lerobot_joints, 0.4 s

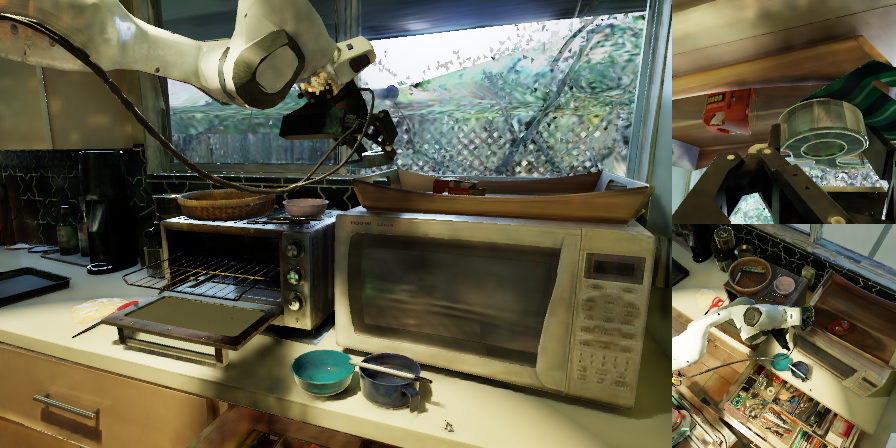R joints -15 13 -8 -85 12 146 -14, 753 -291 418, 70 -20 -68, 27 96 -1, 64. Camera 25 -605 436, 86 48 -19, 48 -88 -1
{"j1.pos": -14.8, "j2.pos": 13.1, "j3.pos": -8.3, "j4.pos": -84.9, "j5.pos": 12.2, "j6.pos": 146.2, "j7.pos": -14.1, "grip.pos": 72}

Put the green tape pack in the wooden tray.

{"j1.pos": -14.4, "j2.pos": 28.2, "j3.pos": -10.2, "j4.pos": -64.9, "j5.pos": 9.7, "j6.pos": 144.7, "j7.pos": -5.7, "grip.pos": 26}
